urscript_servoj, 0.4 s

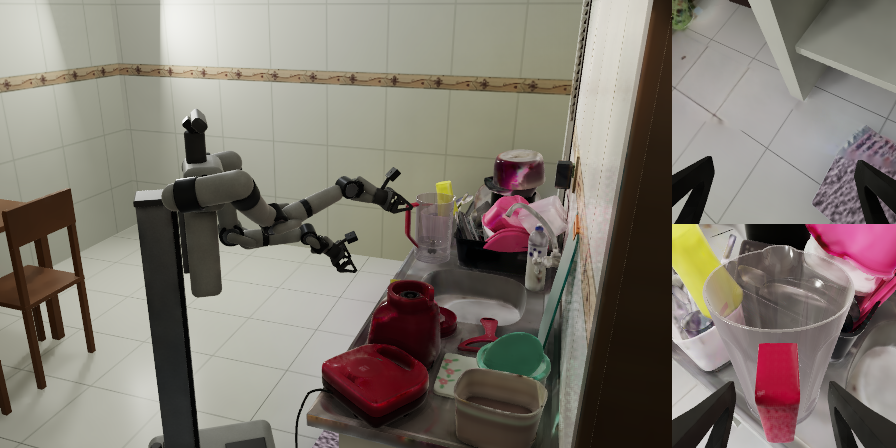R joints -10 -44 -10 -79 -30 39 12, 730 77 213, 94 4 -35, 4 -100 0, 58. L joints 7 11 2 -98 -6 40 -3, 592 286 -86, 75 15 -65, 0 -97 -23, 89. Torso joints 695. Base. Camera 11 -1764 857, 23 91 -34, 97 -25 0
servoj([-0.1693, -0.7733, -0.1718, -1.3802, -0.5247, 0.6737, 0.2170]) # right
rq_move(92) # right
servoj([0.1184, 0.1977, 0.0422, -1.7161, -0.1031, 0.6996, -0.0466]) # left
rq_move(2) # left
set_torso([0.695])
set_base([0.000, 0.000, 0.0000])

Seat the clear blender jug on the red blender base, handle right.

servoj([-0.3200, -0.7742, -0.0207, -1.1990, -0.5025, 0.5605, 0.2215]) # right
rq_move(90) # right
set_base([0.000, 0.000, -0.0001])
